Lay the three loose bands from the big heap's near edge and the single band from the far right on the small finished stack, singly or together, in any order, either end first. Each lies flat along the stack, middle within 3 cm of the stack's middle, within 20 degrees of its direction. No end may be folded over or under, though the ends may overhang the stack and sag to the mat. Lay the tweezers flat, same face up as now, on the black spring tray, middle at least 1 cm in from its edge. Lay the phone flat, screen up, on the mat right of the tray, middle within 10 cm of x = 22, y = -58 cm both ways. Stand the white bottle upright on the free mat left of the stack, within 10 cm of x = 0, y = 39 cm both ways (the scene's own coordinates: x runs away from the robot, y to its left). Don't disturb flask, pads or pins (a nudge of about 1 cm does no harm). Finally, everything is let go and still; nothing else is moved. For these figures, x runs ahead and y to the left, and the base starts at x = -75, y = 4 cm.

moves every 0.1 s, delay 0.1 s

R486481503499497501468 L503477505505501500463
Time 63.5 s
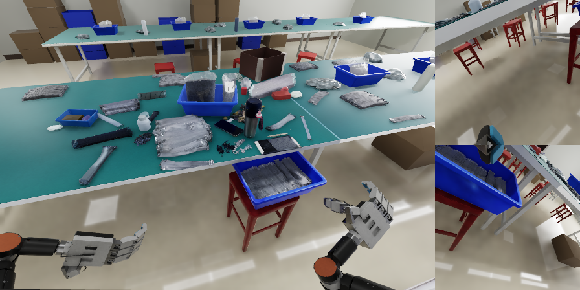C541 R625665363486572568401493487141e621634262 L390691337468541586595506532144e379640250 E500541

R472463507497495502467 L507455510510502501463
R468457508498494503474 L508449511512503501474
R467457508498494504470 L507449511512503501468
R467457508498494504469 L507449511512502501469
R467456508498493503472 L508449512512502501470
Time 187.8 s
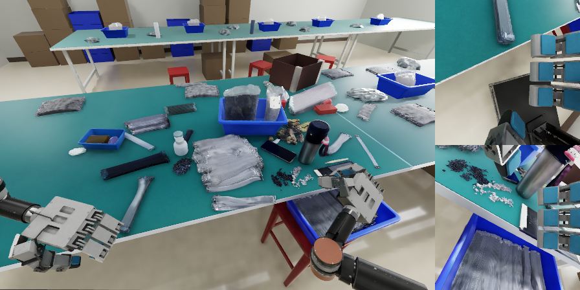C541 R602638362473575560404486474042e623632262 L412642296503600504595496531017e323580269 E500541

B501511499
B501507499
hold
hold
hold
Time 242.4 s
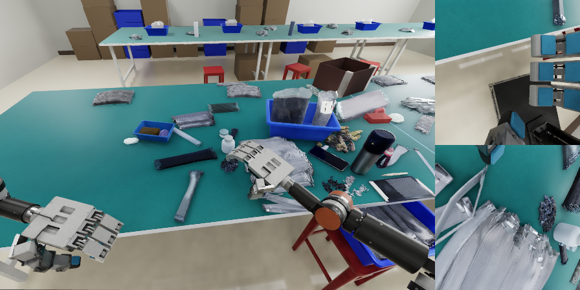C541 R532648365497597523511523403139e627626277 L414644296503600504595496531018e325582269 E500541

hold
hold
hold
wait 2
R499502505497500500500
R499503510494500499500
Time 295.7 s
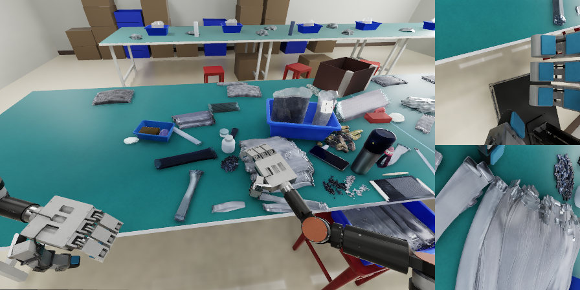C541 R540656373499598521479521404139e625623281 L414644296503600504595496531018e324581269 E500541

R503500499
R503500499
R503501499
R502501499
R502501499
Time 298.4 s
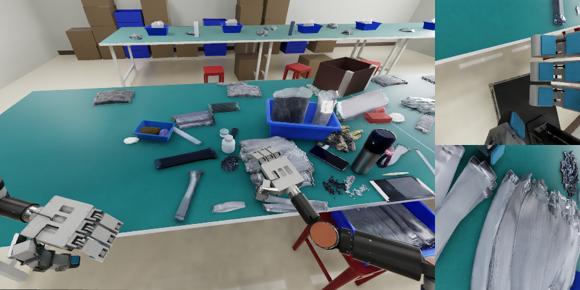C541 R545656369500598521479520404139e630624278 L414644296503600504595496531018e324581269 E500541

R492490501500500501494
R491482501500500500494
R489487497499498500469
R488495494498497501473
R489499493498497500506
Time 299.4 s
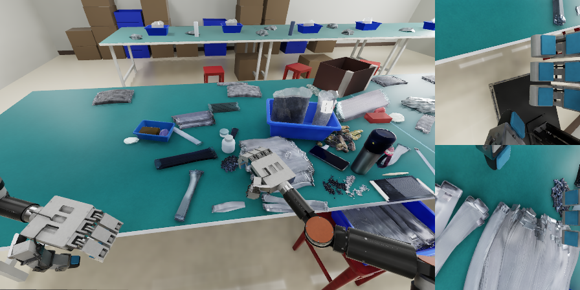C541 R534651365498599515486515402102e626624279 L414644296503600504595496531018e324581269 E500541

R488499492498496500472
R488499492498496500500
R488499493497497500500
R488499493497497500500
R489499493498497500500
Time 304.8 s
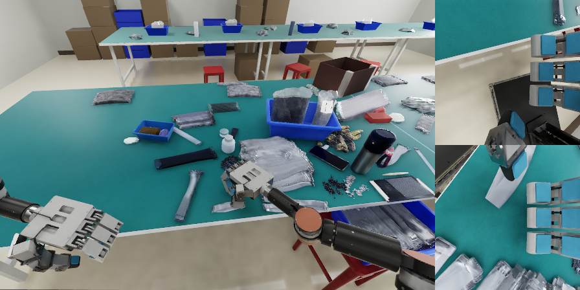C541 R517659354497600494509494401013e618623282 L414644296503600504595496531018e324581269 E500541

R500504500
R500503500
hold
R500502500
R500503500
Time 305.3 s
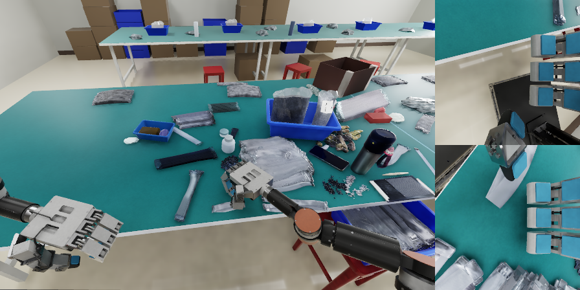C541 R517660354497600494509494401013e618623282 L414644296503600504595496531018e324581269 E500541

R500503500
R500503500
R500503500
R500503500
R500503500
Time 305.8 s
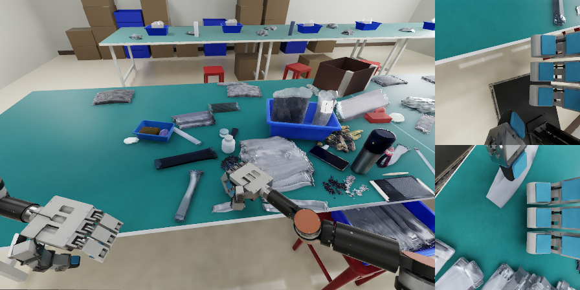C541 R517661354497600494509494401013e618623281 L414644296503600504595496531018e324581269 E500541

R500503500
R500502500
R500502500
R500503500
R500503500
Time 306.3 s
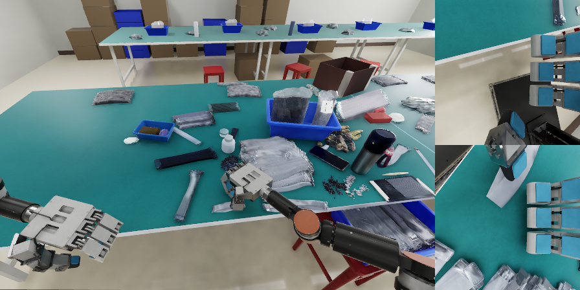C541 R517662354497600494509494401013e618623281 L414644296503600504595496531018e324581269 E500541

R500502500
R500502500
R500503500
R500503500
R500500500
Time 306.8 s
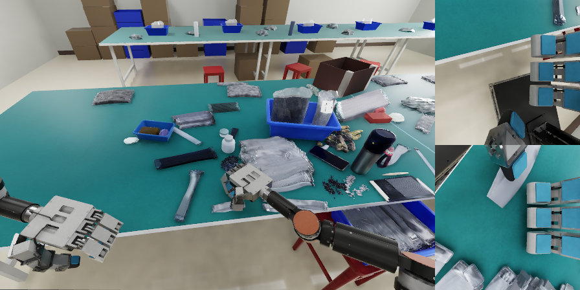C541 R516663354497600494509494401013e618624281 L414644296503600504595496531018e324581269 E500541

hold
hold
hold
R500502500
R500503500
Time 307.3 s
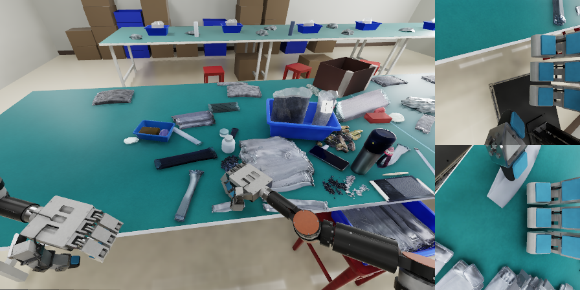C541 R516663354497600494509494401013e618624281 L414644296503600504595496531018e324581269 E500541

R500503500500500500486
R500502500500500500486
hold
hold
hold
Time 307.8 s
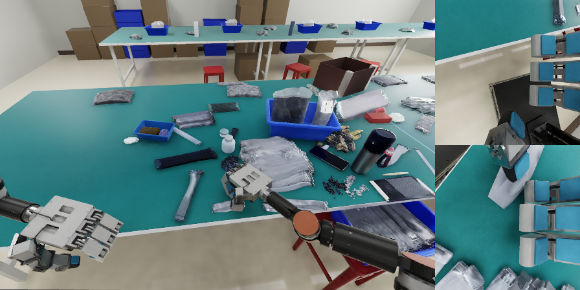C541 R516663354497600494509494401000e617624281 L414644296503600504595496531018e324581269 E500541

R500498500
R500496500
R500492500
R500489500
R499486500
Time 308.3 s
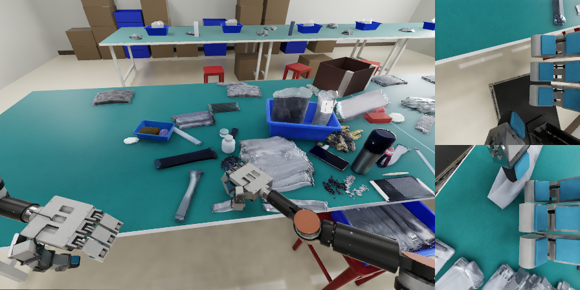C541 R517661354497600494509494401000e618623281 L414644296503600504595496531018e324581269 E500541

R499483500
R500490500
R500498500
hold
hold
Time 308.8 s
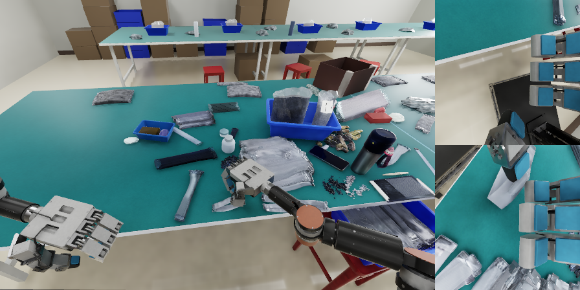C541 R517656354497600494509494401000e619622283 L414644296503600504595496531018e324581269 E500541

hold
R500494501
R500488501
R500480502
R501474504
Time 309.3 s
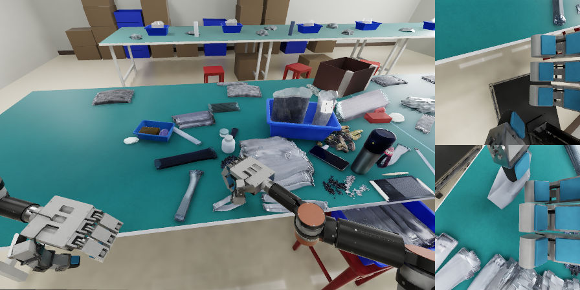C541 R517652354497600494509494401000e620620285 L414644296503600504595496531018e324581269 E500541

R502471504
R502470504
R502470504
R503470504
R504470504
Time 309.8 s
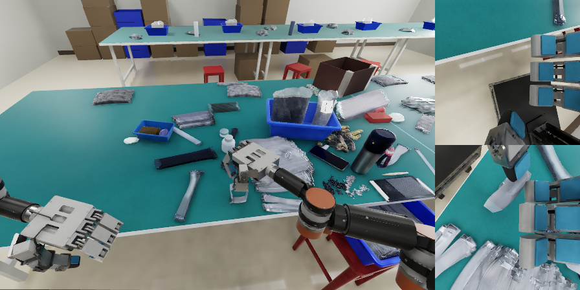C541 R518637356497600494509494401000e623612293 L414644296503600504595496531018e324581269 E500541

R504471503
R504475503e501493505
R504478503e499498502
R501484501
R501489501
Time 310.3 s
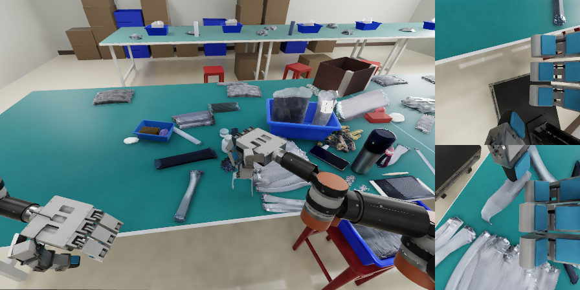C541 R520624358497600494509494401000e624606297 L414644296503600504595496531018e324581269 E500541

R501495501
Re498505498
Re497506497
hold
hold
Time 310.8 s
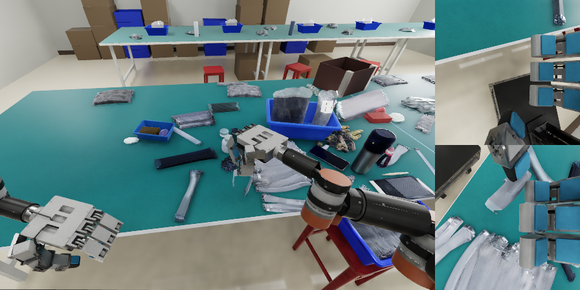C541 R520622358497600494509494401000e624605297 L414644296503600504595496531018e324581269 E500541

hold
hold
hold
hold
hold
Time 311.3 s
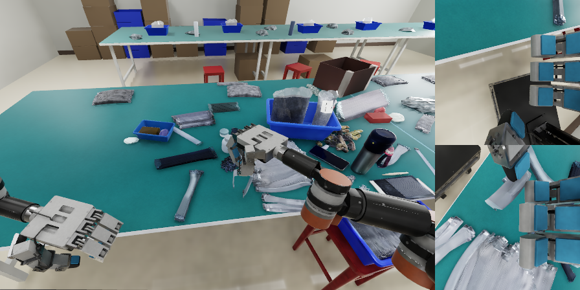C541 R520622358497600494509494401000e624605297 L414644296503600504595496531018e324581269 E500541

hold
hold
hold
hold
hold
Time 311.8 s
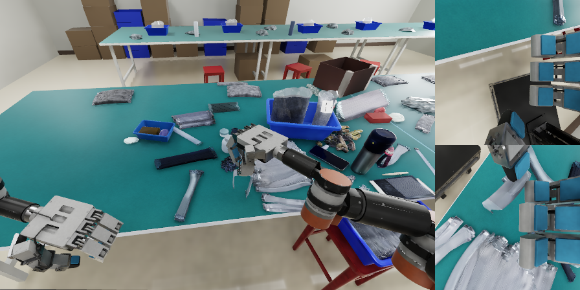C541 R520622358497600494509494401000e624605297 L414644296503600504595496531018e324581269 E500541

hold
hold
hold
hold
hold
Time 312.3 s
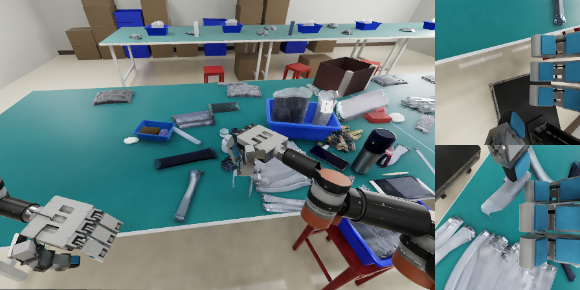C541 R520622358497600494509494401000e624605297 L414644296503600504595496531018e324581269 E500541

hold
hold
hold
hold
hold
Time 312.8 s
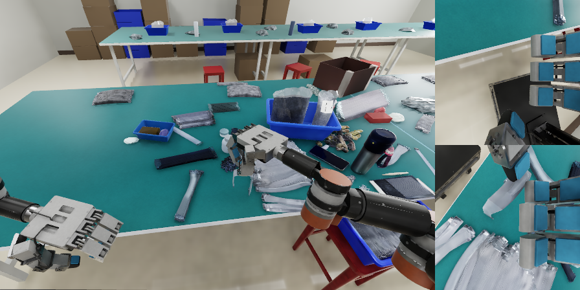C541 R520622358497600494509494401000e624605297 L414644296503600504595496531018e324581269 E500541

hold
hold
hold
hold
hold
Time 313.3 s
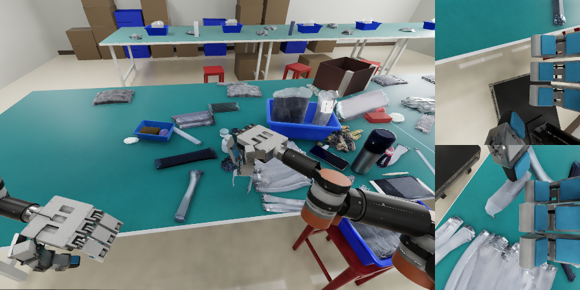C541 R520622358497600494509494401000e624605297 L414644296503600504595496531018e324581269 E500541

hold
hold
hold
hold
hold
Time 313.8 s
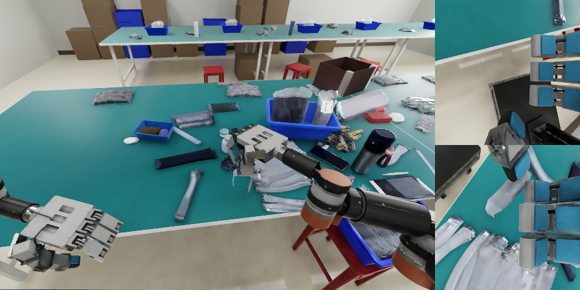C541 R520622358497600494509494401000e624606297 L414644296503600504595496531018e324581269 E500541

hold
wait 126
R504500499
R509499498500501501500
R513499499
R514499499e507512491
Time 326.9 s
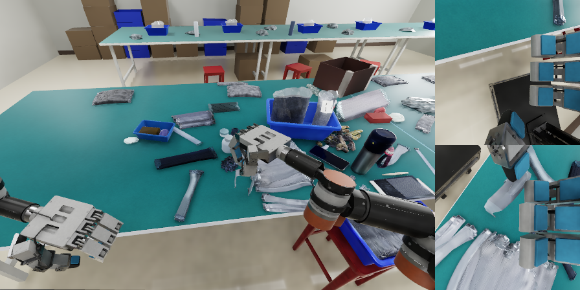C541 R523621358496600494508494401000e626606296 L414644296503600504595496531018e324581269 E500541

R514499499500501501500e506513489
R512499497499502503500
R509500499
R509500499
R512499498500501501500
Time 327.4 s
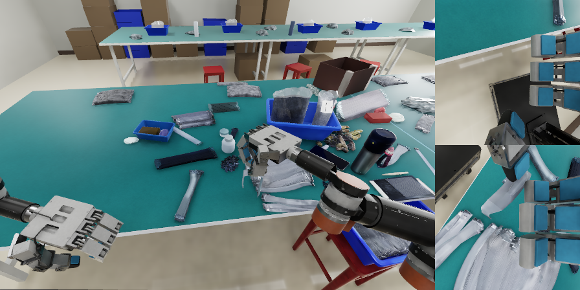C541 R529620357494600494507494400000e630610292 L414644296503600504595496531018e324581269 E500541

R514499498e508509491
R514500498500501501500e508509490
R514500498
R514500499500501501500
R514499499
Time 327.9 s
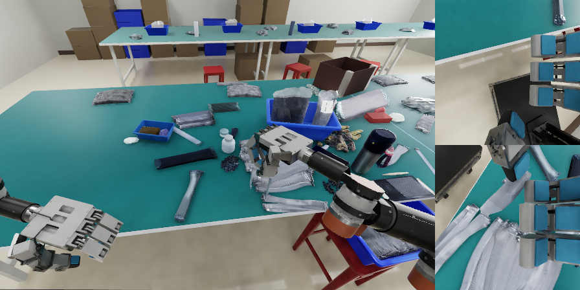C541 R536620356492600494505495400000e635613289 L414644296503600504595496531018e324581269 E500541

R514500498500501501500
R514500498500502502500e509507490
R514500498
R514500499
R514500499500501501500
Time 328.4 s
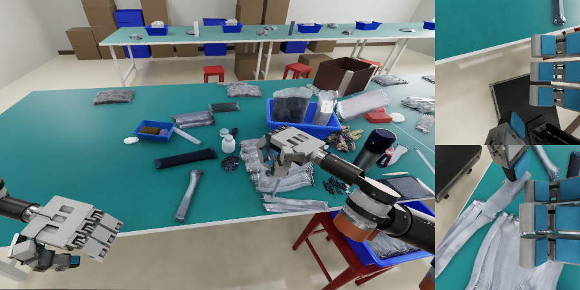C541 R544619355490599494503495400000e641614285 L414644296503600504595496531018e324581269 E500541

R514500498
R509500499
R509500499500501501500
R512500499
R514501499500502501500
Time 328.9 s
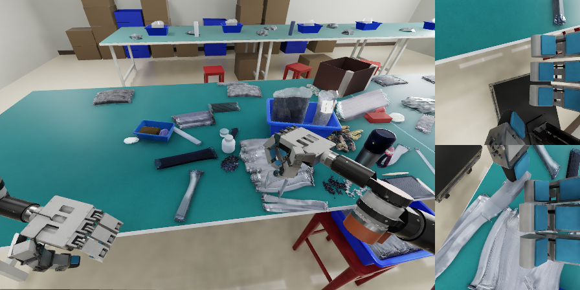C541 R548613351488599495503495400000e645609280 L413638291503600504595496532018e324576263 E500541

R515500498
R514501498500501501500
R514501499500501502500
R514500498
R511500498
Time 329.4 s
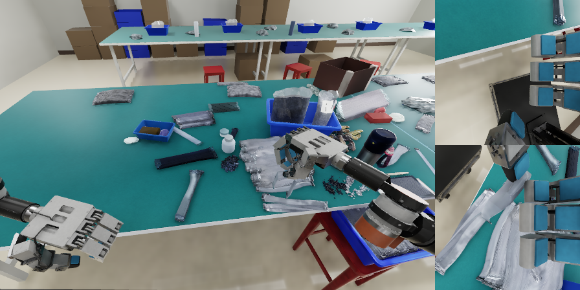C541 R555613350486599495501495400000e650610275 L413638291503600504595496532018e324576263 E500541

R511501499500501501500
R513501499
R515501498500502501500
R515501498
R514502498500501501500
